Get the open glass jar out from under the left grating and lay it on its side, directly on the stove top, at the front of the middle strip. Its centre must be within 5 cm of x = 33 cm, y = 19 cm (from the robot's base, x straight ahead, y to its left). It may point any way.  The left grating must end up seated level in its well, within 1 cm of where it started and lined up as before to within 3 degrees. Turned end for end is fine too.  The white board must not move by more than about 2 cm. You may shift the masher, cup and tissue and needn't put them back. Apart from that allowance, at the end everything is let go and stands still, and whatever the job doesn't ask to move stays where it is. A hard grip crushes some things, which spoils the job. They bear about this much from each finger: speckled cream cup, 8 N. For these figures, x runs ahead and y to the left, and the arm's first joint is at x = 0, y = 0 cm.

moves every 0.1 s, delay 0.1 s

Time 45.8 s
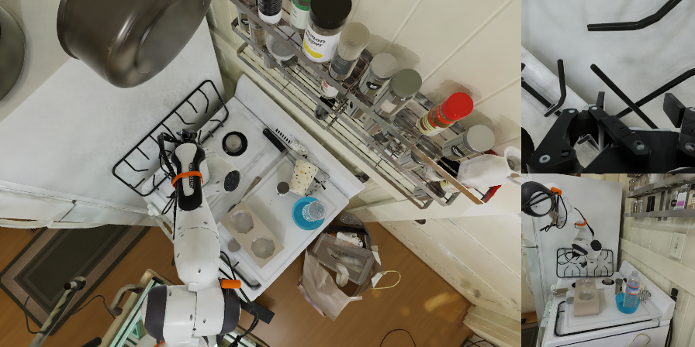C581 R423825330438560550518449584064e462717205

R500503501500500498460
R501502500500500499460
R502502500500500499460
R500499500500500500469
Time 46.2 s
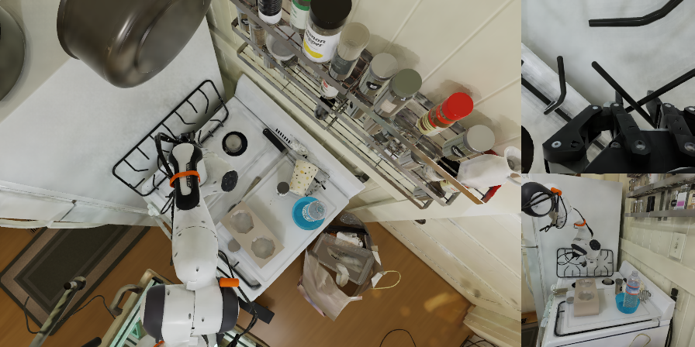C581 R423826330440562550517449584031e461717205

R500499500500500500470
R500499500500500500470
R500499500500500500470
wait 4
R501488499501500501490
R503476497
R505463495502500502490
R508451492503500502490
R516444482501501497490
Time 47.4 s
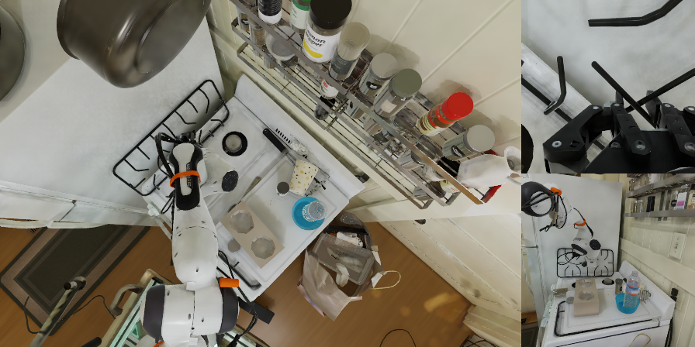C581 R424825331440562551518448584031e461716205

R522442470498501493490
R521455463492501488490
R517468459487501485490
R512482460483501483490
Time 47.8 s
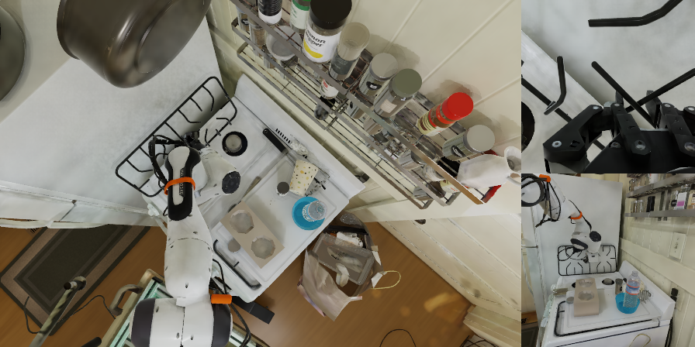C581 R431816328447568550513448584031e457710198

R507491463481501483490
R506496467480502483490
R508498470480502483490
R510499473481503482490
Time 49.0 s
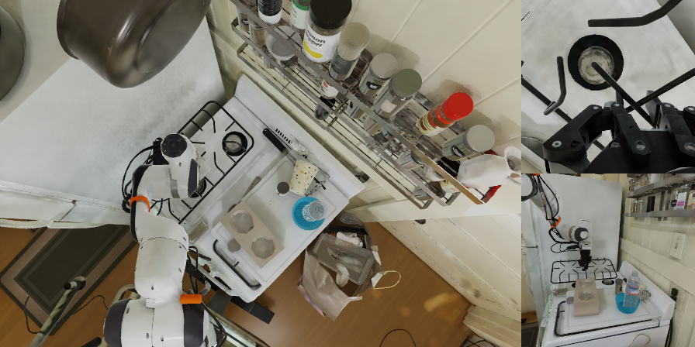C581 R439829307498600500495500600031e444710200

R514518496482503482490
R515517496485502486490
R515515495488502490490
R513505497492502494490
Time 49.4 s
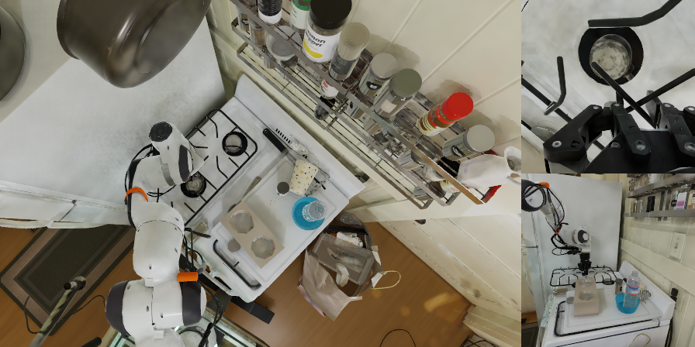C581 R440839305514598483496517598031e442717209

R512495498495502495490
R510487499497502496490
R507482498498502497490
R506482497498502497490
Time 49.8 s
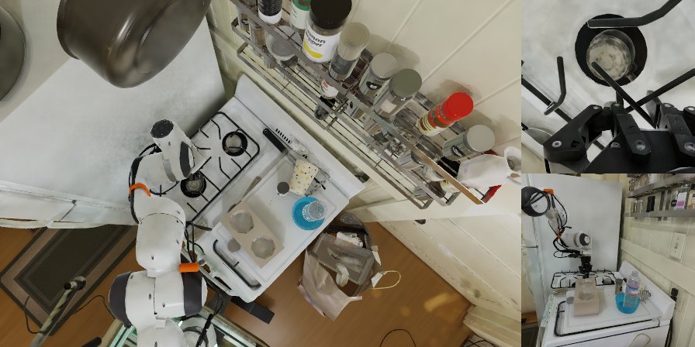C581 R442843305516597480497521598031e442721213

R505483496498502498490
R505485495498501498490
R503489495
R502493495
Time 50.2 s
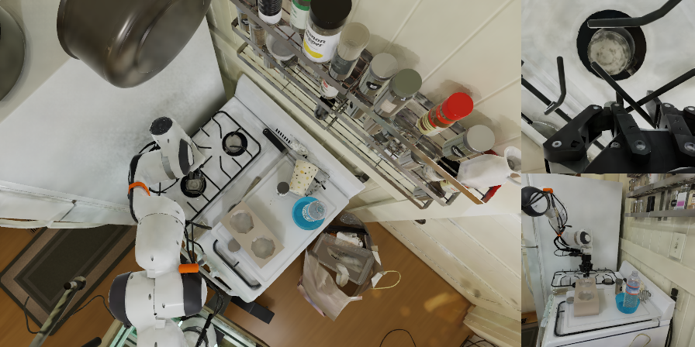C581 R443840305518596478499522597031e441721213

R500496496
R499499497
R499501497
R499502497
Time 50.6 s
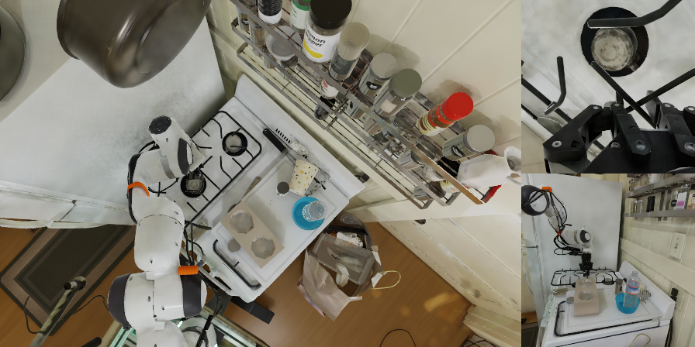C581 R444838305518596478499523597031e441720212

R500502497
R501501498
hold
hold
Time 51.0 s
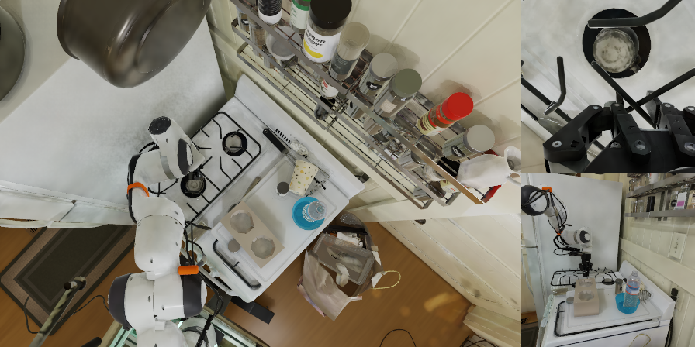C581 R444839304518596477499523597031e441720212

hold
hold
hold
hold
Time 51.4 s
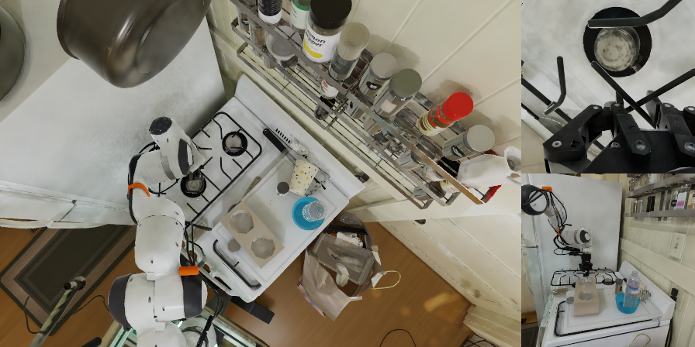C581 R444838304518596477499523597031e442720212

R499501501
R500502501
R501510501
R501518501500501501490
R504522503
R507525506
R512522514
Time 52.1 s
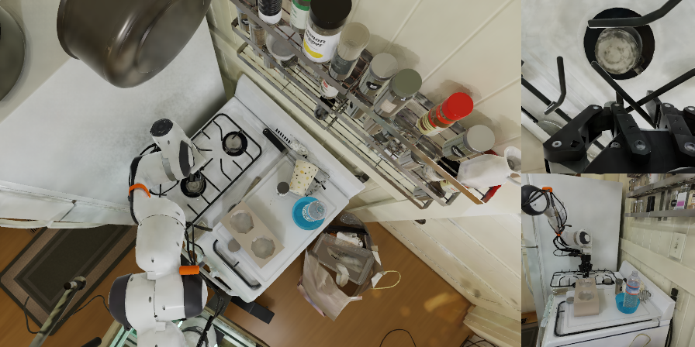C581 R444841303518596477499524597031e442720212

R517517520
R520512525
R521509529
R516507525
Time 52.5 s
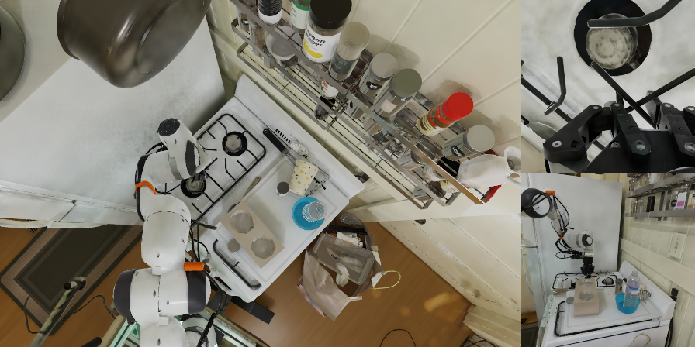C581 R448844305517596477501523597031e444722215

R514508523
R512508520
R511508518498498499490
R509507514498498499490
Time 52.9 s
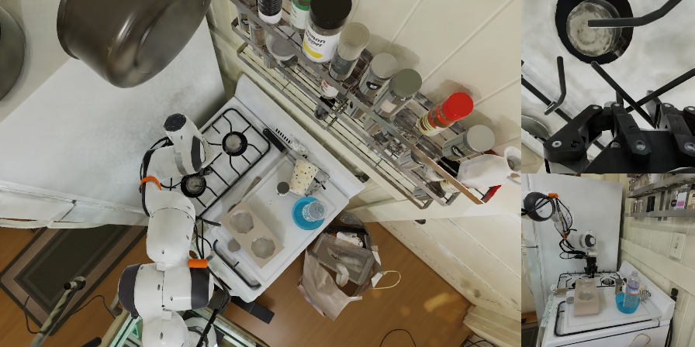C581 R452845310517596479501521598031e445725217

R509507512498498499490
R509507511498498499490
R507507510497498499490
R506506508497498499490
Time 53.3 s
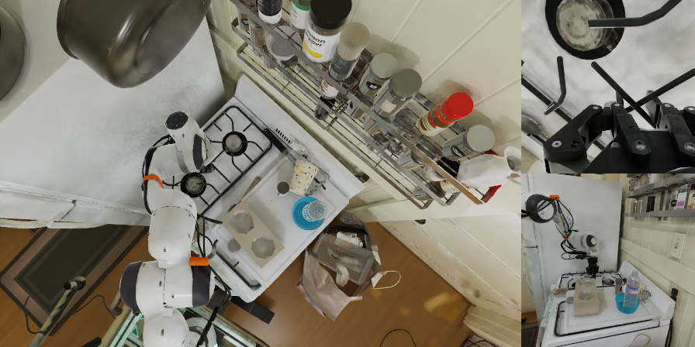C581 R454845312518596480501520598031e445727218

R504506507497498500490
R504507506497498500490
R503508505498499499490
R503509505
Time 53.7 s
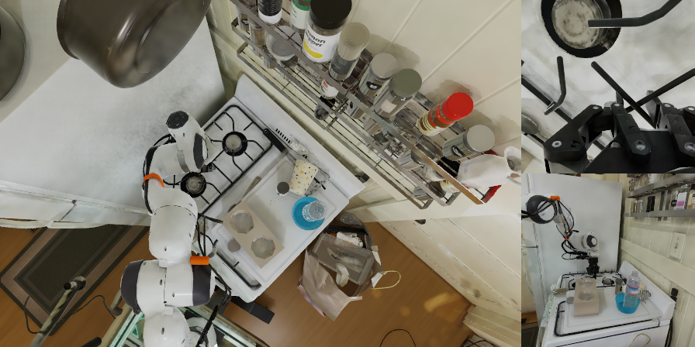C581 R454846313518596480501520598031e445727218

R503510505
R503511505499499498490
R503511505
R503510506
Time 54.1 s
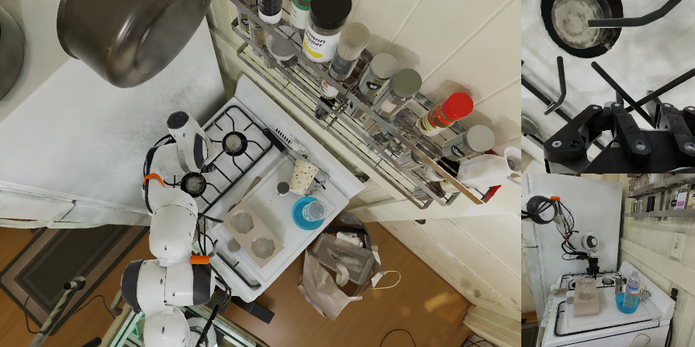C581 R454847312518596480501521598031e445728219

R502509506
R502508506
R502508506
R502508506
R502508506
R501506506
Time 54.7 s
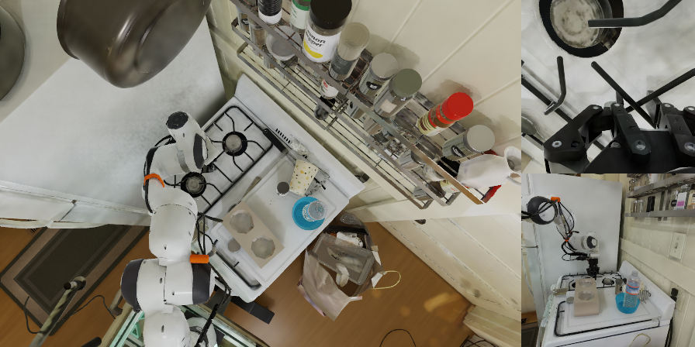C581 R455848313519596479500521598031e445728219

R501503505
R500501503
hold
hold
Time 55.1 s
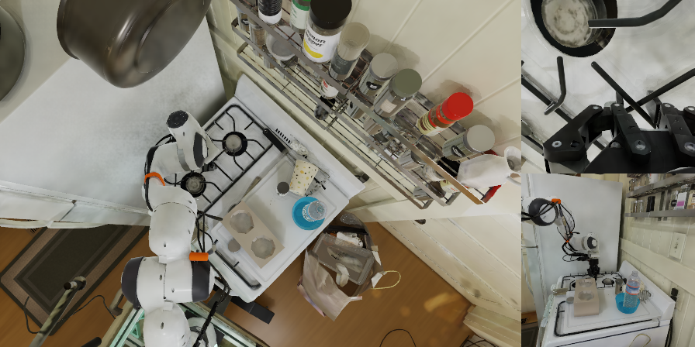C581 R455849314520596480500521598031e444730220

hold
hold
R499501499500500500540
R499501499500500500540
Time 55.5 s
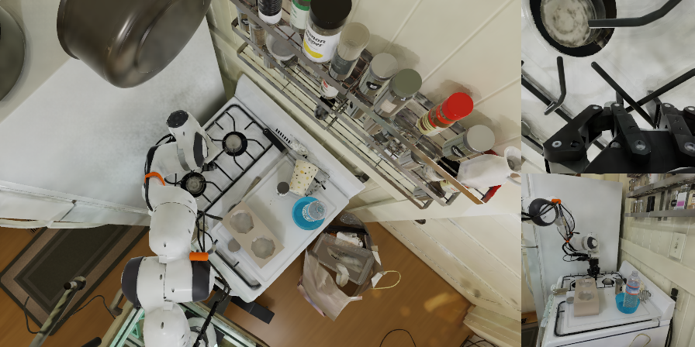C581 R455849314520596480500521598031e444730220

R499501499500500500540
R499503496499500500534
R499506493498500500525
R500506493498500500516
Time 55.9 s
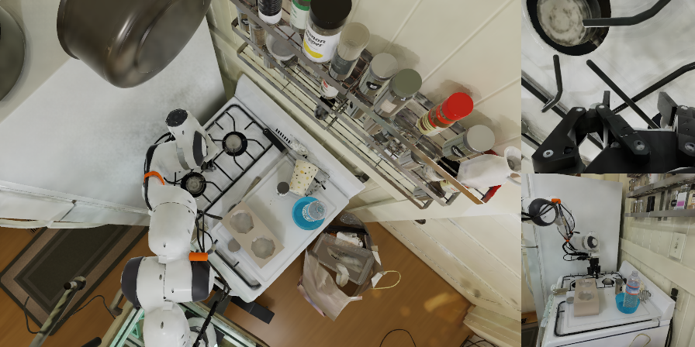C581 R455847316520596481500519598062e444730220

R500506493498500500507
R500505494
R500503496
R500501498
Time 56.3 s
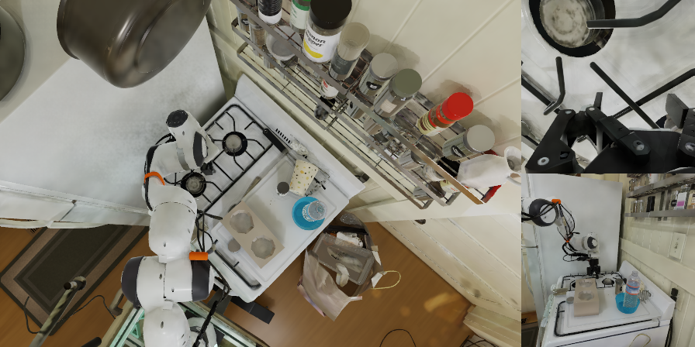C581 R455849314520596480500521598074e444730221

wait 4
R497485503
R494471506
R490454509
R487441510
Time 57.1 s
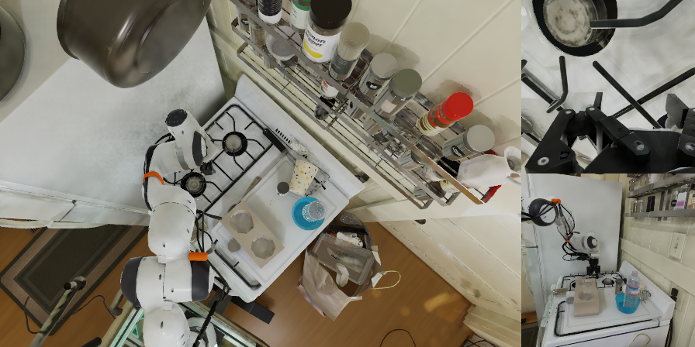C581 R455846314521596479501521598074e444729220

R483433501503500503500
R480430491504500506500
R479432471506500509505
R479435452507499510505
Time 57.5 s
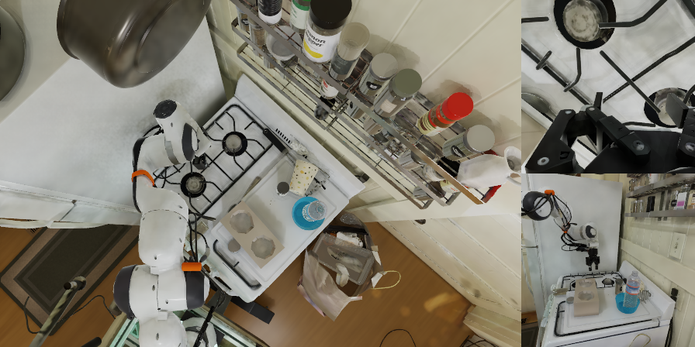C581 R451828316520596482501518598074e442723214

R479438437508499511507
R479440430510499512500
R480444429512499512506
R482447430513499511500
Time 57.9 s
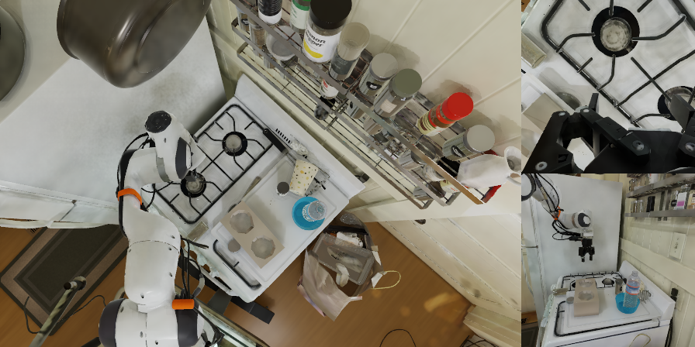C581 R445809303511599487500513599082e442708197

R486457441511499509505
R488467452510499507500
R492482470508499505500
R495493485506499503500
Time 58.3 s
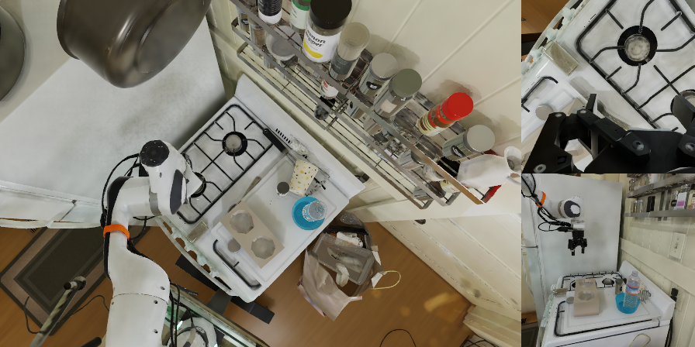C581 R441795286503600494499506600086e439697175

R497500495505499502500
R498503501504499502500
R498502504504499502500
R498501505504499502500
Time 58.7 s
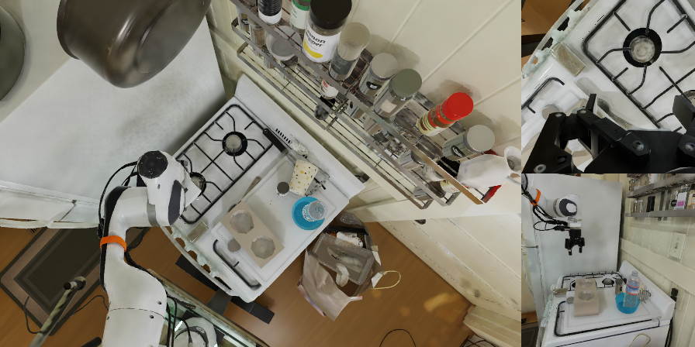C581 R440794283502600496498504600086e438696169

R498499503503500502500
R499498501
R499498500
hold
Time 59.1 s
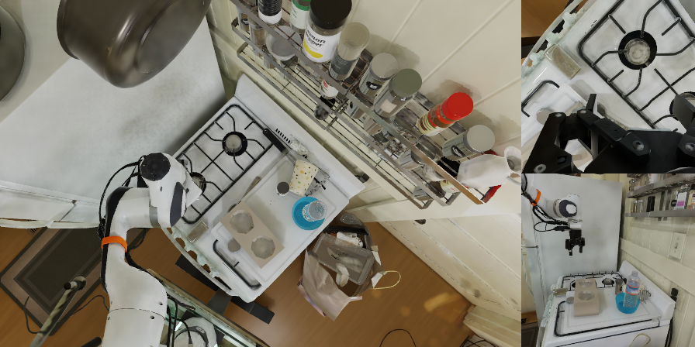C581 R440794284500600499498501600086e438696168

hold
hold
hold
hold
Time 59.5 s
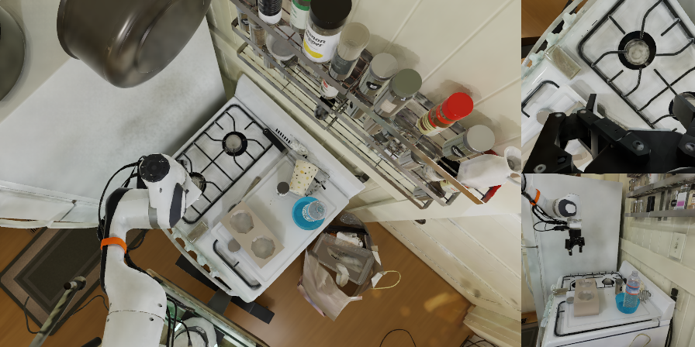C581 R440794284500600499498501600086e438696168

hold
hold
hold
hold
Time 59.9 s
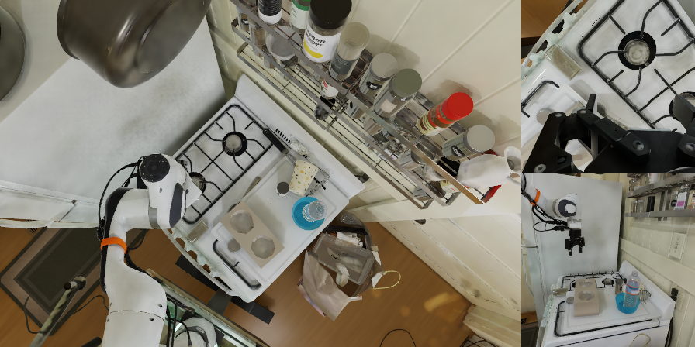C581 R440794284500600499498501600086e438696168

hold
hold
hold
hold
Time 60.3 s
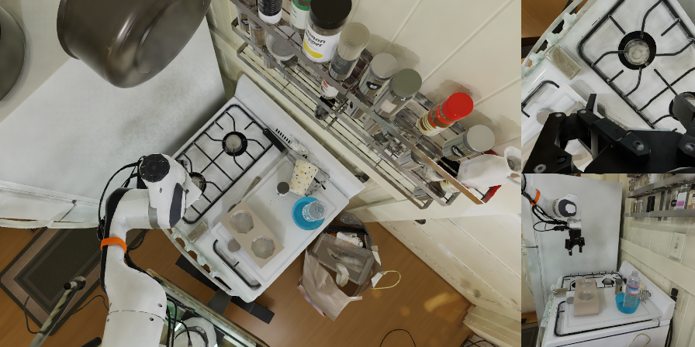C581 R440794284500600499498501600086e438696168

hold
hold
hold
hold
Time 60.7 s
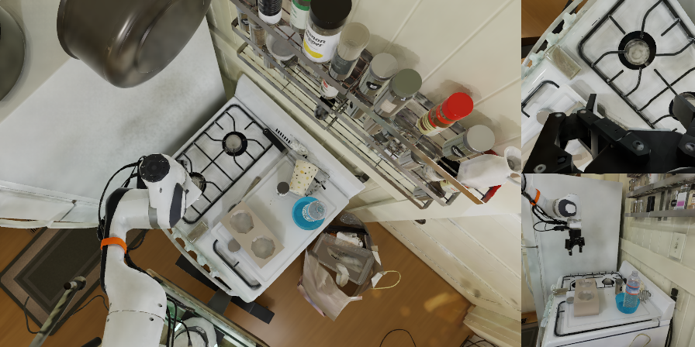C581 R440794284500600499498501600086e438696168

done
